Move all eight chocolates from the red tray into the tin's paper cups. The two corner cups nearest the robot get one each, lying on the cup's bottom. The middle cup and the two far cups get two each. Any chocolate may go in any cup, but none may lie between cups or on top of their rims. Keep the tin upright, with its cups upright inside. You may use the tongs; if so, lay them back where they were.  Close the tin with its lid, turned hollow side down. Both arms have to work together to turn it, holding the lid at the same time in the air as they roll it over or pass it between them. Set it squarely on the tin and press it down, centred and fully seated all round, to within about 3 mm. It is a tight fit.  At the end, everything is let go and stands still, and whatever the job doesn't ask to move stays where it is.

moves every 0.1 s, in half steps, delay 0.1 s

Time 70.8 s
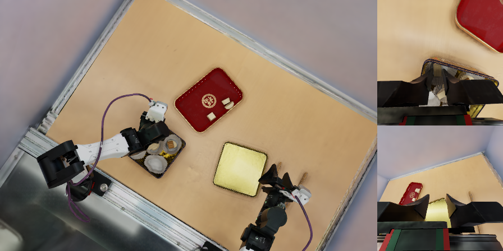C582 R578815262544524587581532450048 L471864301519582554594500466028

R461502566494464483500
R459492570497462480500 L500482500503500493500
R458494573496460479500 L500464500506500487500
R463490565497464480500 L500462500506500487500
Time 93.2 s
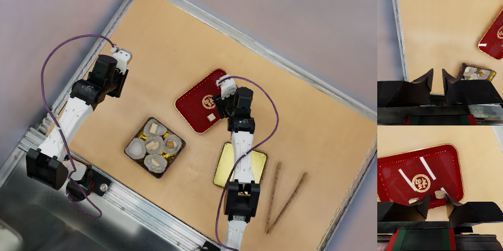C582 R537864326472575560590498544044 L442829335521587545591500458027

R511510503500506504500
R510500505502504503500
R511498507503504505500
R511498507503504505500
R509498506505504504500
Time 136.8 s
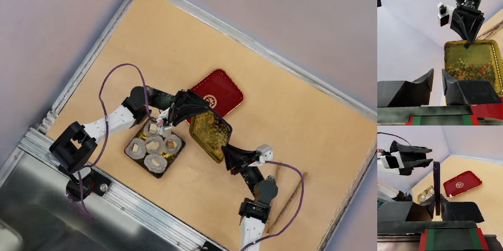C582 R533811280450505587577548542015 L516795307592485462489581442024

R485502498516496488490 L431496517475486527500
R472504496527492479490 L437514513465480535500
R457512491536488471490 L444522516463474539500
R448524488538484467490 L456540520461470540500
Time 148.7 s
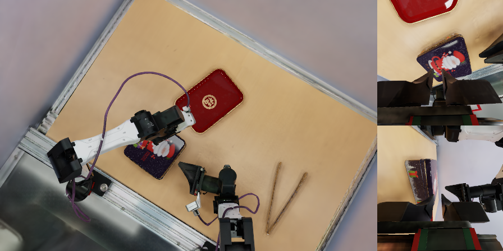C582 R494845264404513524489401510021 L478841291521597510542500409024

R498500482490492504500 L494514464502512499500
R498500485495494503500 L494516459500512500500
R498492489499494503500 L492514460500512500500
R498488492502494503500 L493512469500508500500
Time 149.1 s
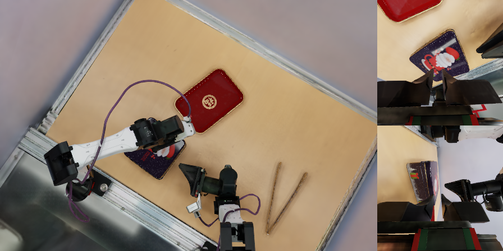C582 R494846262403514522489402514021 L478842285522597508536500407024

R498488492502494503500 L493512474500508500500
R500490496 L493512476500506500500
R499494498 L491512475501506502500
L491512475
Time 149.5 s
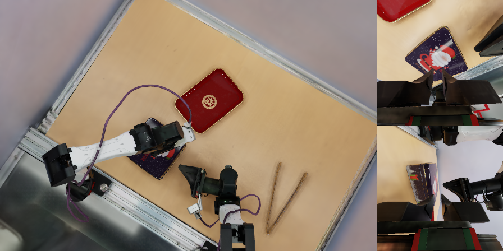C582 R494845261403513520490401514021 L478842282523597508532500405024

L494510478501504502500
L492510486
R500498504 L491510494
L491510496
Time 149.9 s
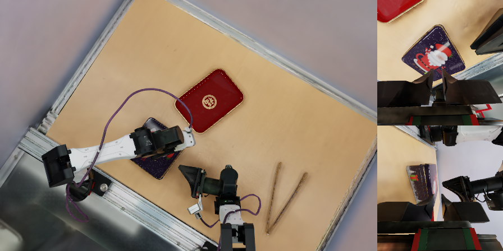C582 R494845261403512519490401514021 L478842279523597507530500405024

R499498503 L491510496
L491510496
R500498504 L492508495
L498504497
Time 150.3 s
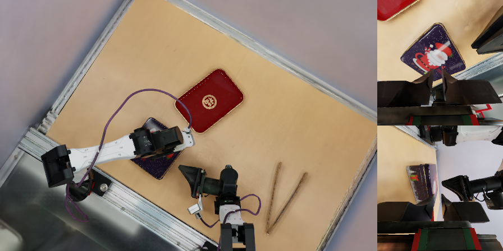C582 R494845261403512519490401514021 L477843279523597507530500405024

hold
hold
hold
hold
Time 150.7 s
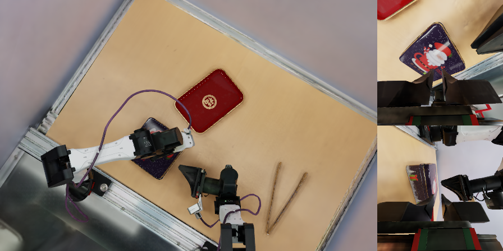C582 R494844261403512519490401513021 L477844279523597507530500405024

hold
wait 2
L507518493500504500500
L517536485500508500500
L522542482500510500500
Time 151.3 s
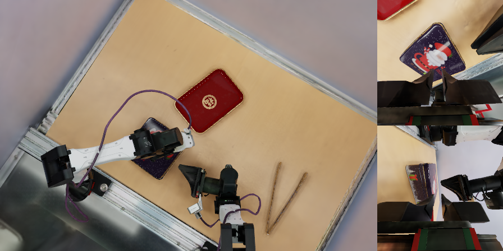C582 R494844261403512519490401513021 L477845278523597507529500404024

L527538483498510501500
L528534488498508501500
L526532489498508501500
L525530487498508501500
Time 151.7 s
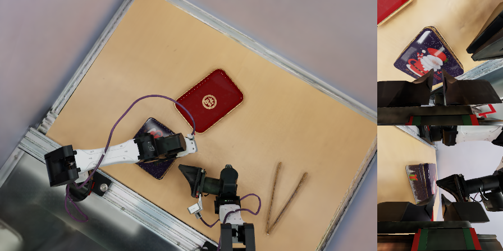C582 R494844261403512519490401513021 L480848276524597506525500403024

L524530485499508503500
L520532487498508504500
L517530489498506504500
L515526493
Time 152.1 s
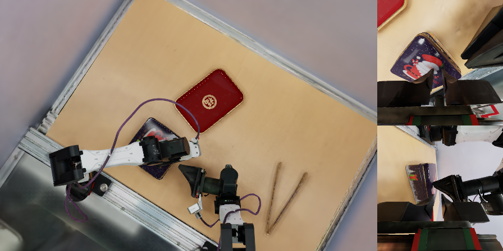C582 R494844261403512519490401513021 L483851274524597506522500402024

L513528494
L513534494499504503500
L513540494
L513542494
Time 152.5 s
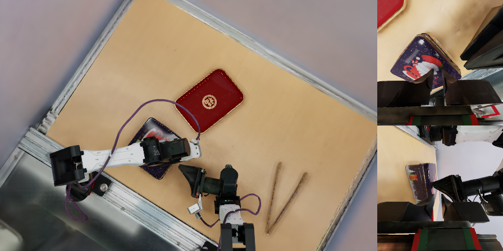C582 R494844261403512519490401513021 L483851273524597506522501402024

L513542494
L513540494
L513540494
L513540494
L513542494
L513540494
L513540494
L513542494
L513540494
L513540494
L513542494
L513540494
L513540494
L500500500500500500500
hold
hold
hold
hold
L500500500
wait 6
L501508502
L503516501
L504524500
L504532500
L506540499
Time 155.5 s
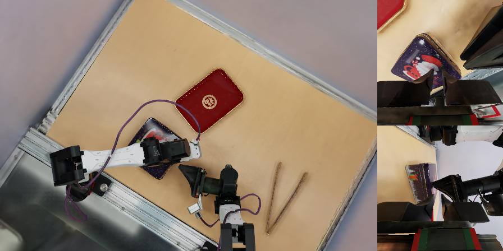C582 R494844261403512520490401513021 L483851273525597507521502402024

L509546499498502501500
L509552499
L511558498
L511562498
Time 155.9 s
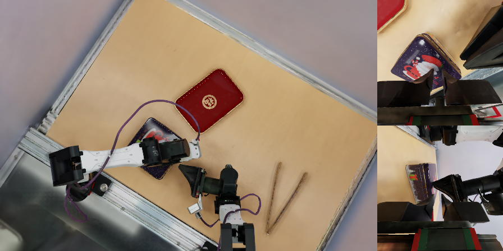C582 R494844261403512520490401513021 L483851273525596507521502402024

L512568497496502505500
L512574497496502505500
L514578496496504505500
L514574496495504503500
L514570496
L514570496
L514570496
L514570496
L514570496
L514570496
L514570496
L514570496
L514570496
L514570496
L514570496
L514570496
L500500500500500500500
hold
L498498501
hold
hold
L500500500500500500500
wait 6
L505484497499502503500
L511470495496502505500
L512440497496502505500
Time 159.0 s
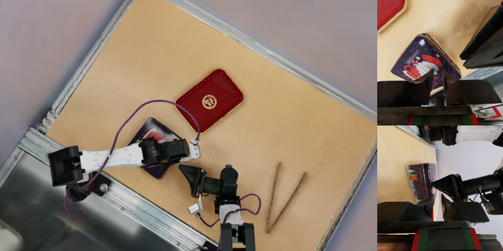C582 R494844261403512520490401513021 L483850273525596507521502402024

L514418496495502503500
L502402492496502505500
L492394491496502505500
L485426491495502508500
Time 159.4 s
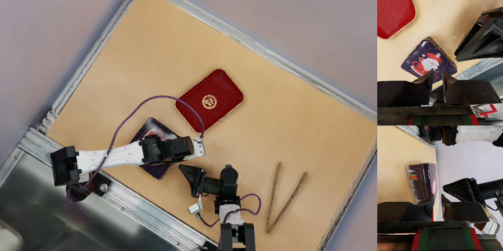C582 R494844261403512520490401513021 L487838274527596507521501402024

L481460488495504508500
L481490488495504508500
L486496490497502507500
L495496491
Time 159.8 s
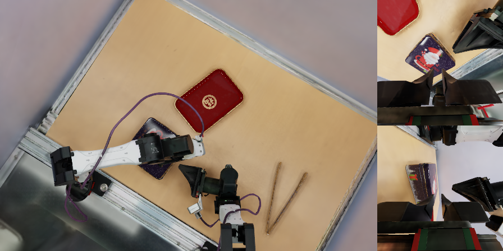C582 R494844261403512520490401513021 L485832274524597507521501402024

L499494491
L502494492
L504494495
L505494497
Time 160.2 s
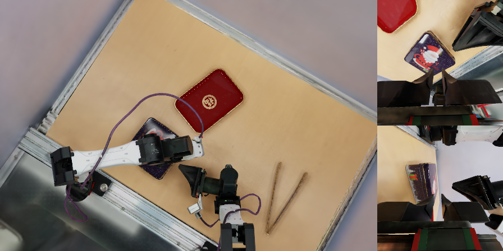C582 R494844261403512520490401513021 L484832273522597506521501402024

L504496500
hold
hold
hold
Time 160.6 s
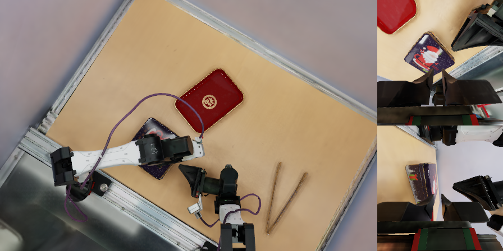C582 R494844261403512520490401513021 L484831273523597506520501402024

hold
R498498501489506502538 L489504509499508494535
R497496502482512504538 L478506518497518488535
R495492503468520508529 L461510531495528477526
R497492502457526510500 L446510543496538470500
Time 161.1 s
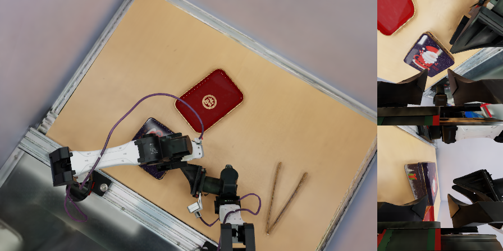C582 R495844263403512522491402517058 L483832273525597503517499401058

R493490500451528512500 L445508548496544463500
R489486502447528514500 L452510544496550460500
R492492502445530513500 L459518540495556461500
R494500501443532514500 L458524535495558461500
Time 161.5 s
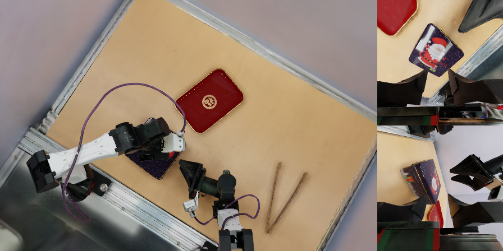C582 R494842264406513531499407536059 L472833281538592495502494400059

R494506499440532513500 L459528532495560461500
R495514496436532514500 L457530529495560458500
R495520496434532515500 L459530525497562457500
R495522496434534515500 L459534521496562455500
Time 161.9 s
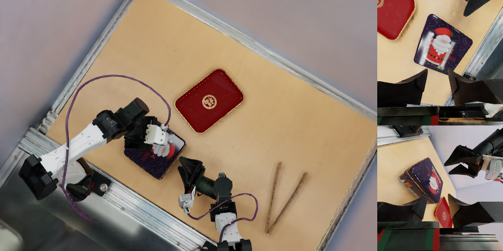C582 R493840265410516540510417555059 L464837289549586483482491402059

R494522499436534514500 L456538513494562457500
R496518500438534514500 L452546506489562460500
R496512505440534513500 L452554502488560461500
R496508509443534514500 L454556498488560461500
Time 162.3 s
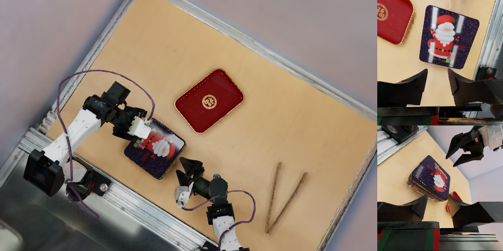C582 R493843264415523547524437574059 L457842297557577471459496409059

R495508508443534514500 L471552487491546466500
R494512506443534514500 L488548481494534471500
R495514503443532514500 L501540478498520478500
R493514504445532513500 L502542473495512484500
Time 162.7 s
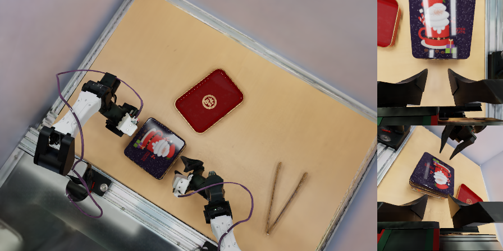C582 R493844265421532552538459583059 L451851299558569457442499419059

R493514504446532515500 L501536476492506491500
R493518504446534515500 L502522480493502493500
R492526502449532513500 L503510482493500493500
R492534502451530512500 L499506479491500494500
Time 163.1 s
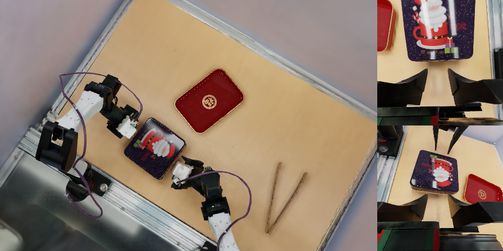C582 R493846266426541554552482584059 L452855299558568455438502421059

R491548501463522509500 L500506477490500495500
R493556500475514506500 L499504475490500495500
R491540501489508505500 L498504478489498497500
R490532504498504504500 L497502483492498498500
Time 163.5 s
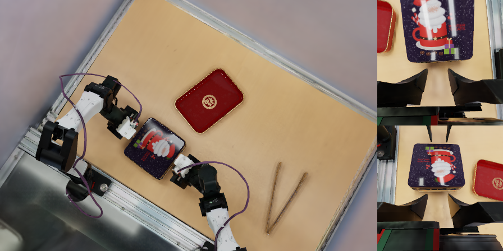C582 R493853266431549553560499580059 L452856298559566454438502422059

R490526504 L499500491494498499500
R491530501 L497500495
R492530495 L498500497
R492524495 L496500498
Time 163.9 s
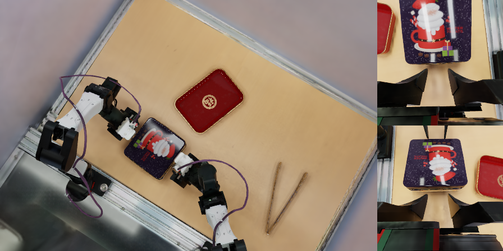C582 R492857267431549553561501579059 L452856296560565453438501421059

R492518498
R492522498
R492526495
R492528495
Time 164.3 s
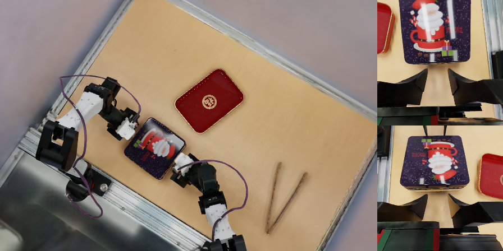C582 R492859267431549553561500579059 L452856296560564453438500421059

R492520495
R492514495
R492508495
R492506495
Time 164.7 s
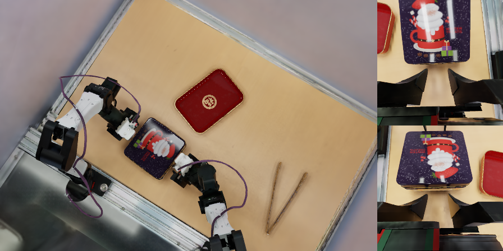C582 R492861267431549553561500579059 L452856296560564453438500421059

R494508494
R493508493
R493508493
R495504496
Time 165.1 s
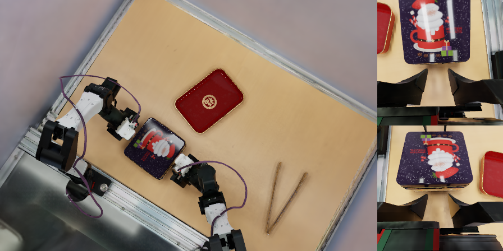C582 R492862266431548554561500579059 L452856296560564453438500421059

hold
hold
hold
hold
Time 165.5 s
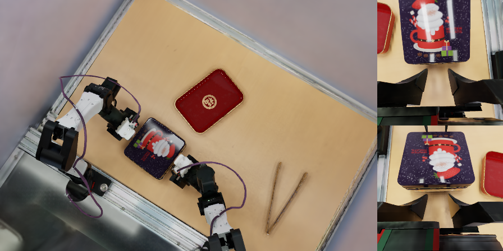C582 R491862266431547554561500579059 L452856296560564453438500421059

hold
R498502501 L503500498
R493502504 L509500495
R491502508 L511500491
R487500510 L514500492
R485494514 L517498494
